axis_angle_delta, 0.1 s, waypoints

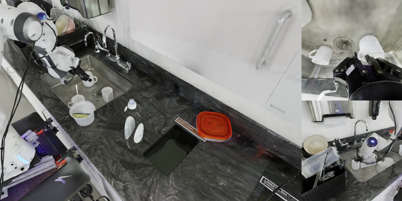R 564 286 77, 54 -15 -83, 27 96 0, 33. Camera 102 -749 924, 51 49 -71, 70 -72 1

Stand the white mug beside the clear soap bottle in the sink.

position: -0.9 0.1 3.7; rotation: 0.23 -0.04 -0.97 0.1; gripper: 3.6
